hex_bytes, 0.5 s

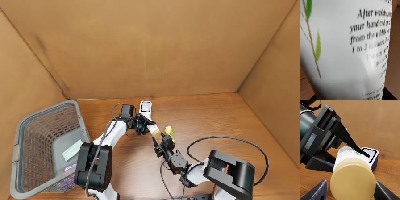R 30 671 333, -47 -1 88, 88 1 47, 51. L -1 684 408, 80 55 22, 40 -78 48, 40. Camera 851, -2 74 67, 100 2 0

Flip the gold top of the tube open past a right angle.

80480880580380981397B8087FC80080680C800A6F
